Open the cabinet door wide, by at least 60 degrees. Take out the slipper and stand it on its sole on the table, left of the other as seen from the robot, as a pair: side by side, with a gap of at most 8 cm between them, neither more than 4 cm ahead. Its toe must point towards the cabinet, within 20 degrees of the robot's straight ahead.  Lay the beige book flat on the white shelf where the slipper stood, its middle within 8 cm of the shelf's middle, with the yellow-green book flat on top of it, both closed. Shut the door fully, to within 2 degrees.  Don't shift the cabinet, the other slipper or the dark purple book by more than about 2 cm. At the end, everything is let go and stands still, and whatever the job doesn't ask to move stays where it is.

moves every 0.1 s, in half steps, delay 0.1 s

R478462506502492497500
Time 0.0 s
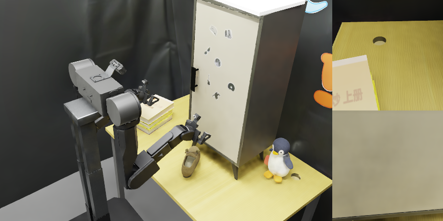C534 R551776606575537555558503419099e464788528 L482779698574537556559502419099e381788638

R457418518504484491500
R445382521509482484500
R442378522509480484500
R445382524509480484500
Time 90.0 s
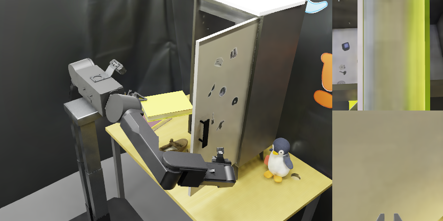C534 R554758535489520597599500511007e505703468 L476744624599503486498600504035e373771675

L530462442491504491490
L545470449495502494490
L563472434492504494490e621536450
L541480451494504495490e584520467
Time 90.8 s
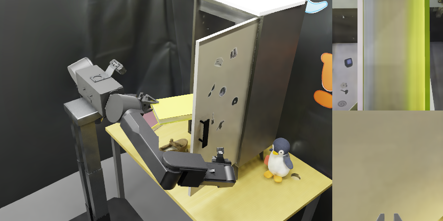C534 R554758535489520597599500511007e505703468 L491739613599501484500600502035e400780667

L556496509495496496490
L562500506e546494499
L578502515497498500490e556490504
L559496514
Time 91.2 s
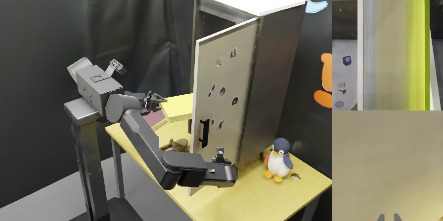C534 R554758535489520597599500511007e505703468 L502740617599499485501600501035e406778668

L556498509
L564498504494500498490
L578498512
L559496508
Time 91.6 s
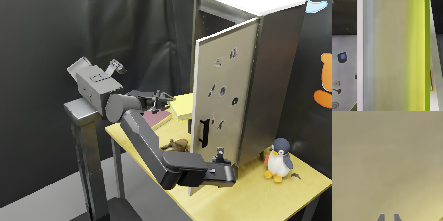C534 R554758535489520597599500511007e505703468 L513741622599500487501600502035e412776671

L557498507496494499490
L566498504494494498490
L581496505496494499490
L560490502
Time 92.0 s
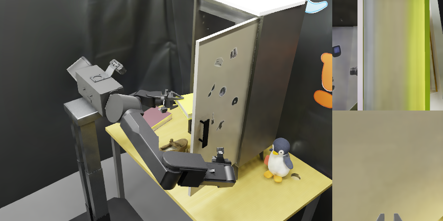C534 R554758535489520597599500511007e505703468 L526742628600500491500600501035e420774670

L562492500497490498490
L570494496495484496490
L585494493497482498490
L561490485497490498490
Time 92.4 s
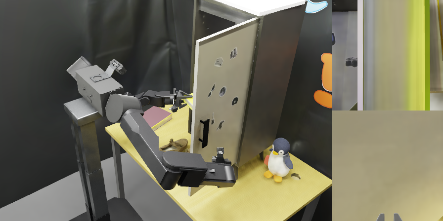C534 R554758535489520597599500511007e505703468 L538743632600500502500600502035e428773667

L559490486497486498490
L569492486497480498490e568484458
L580492482496478499490e579474456
L563504474500490500490
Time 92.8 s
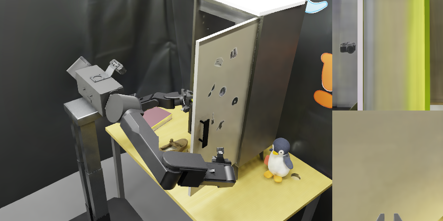C534 R554758535489520597599500511007e505703468 L549743636598499518501600501035e437771662

L545522469500500500490
L528536471
L523538475
L515518469e515494493
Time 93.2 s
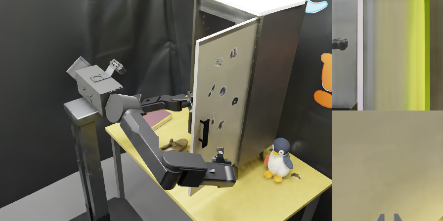C534 R554758535489520597599500511007e505703468 L556747638597499522501600501035e442769660

L507506463e515494493
L507498463500506500526
L505498469502504501526
L506502472502504501522
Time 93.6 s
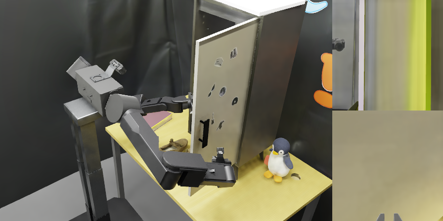C534 R554758535489520597599500511007e505703468 L557747637597497522503600500046e443768660

L504518471
L503520475
L502520477
L500520483
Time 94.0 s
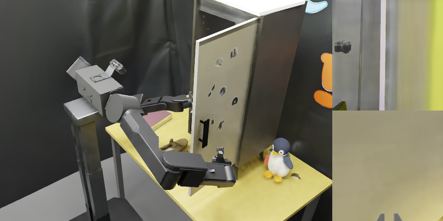C534 R554758535489520597599500511007e505703468 L558745636598496522504600500059e444768660

L471520486
L439520485
L433518486
L429520485499504502494
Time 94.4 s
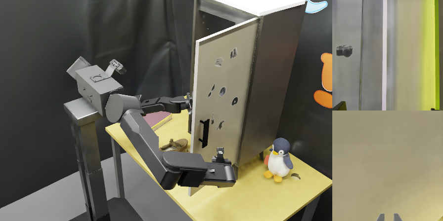C534 R554758535489520597599500511007e505703468 L553745631598497520503600500060e442769659

L429520482501504506494e450518521
L445520487e462512522
L488520472500512507478
L517524463499516512478
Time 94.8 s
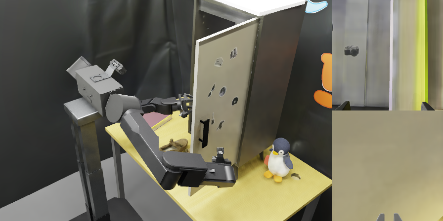C534 R554758535489520597599500511007e505703468 L544745627599496517504600500048e437772661

L527520460500516510489
L523508479501508506500
L520504490501506506480
L519508487501508506480e522480514
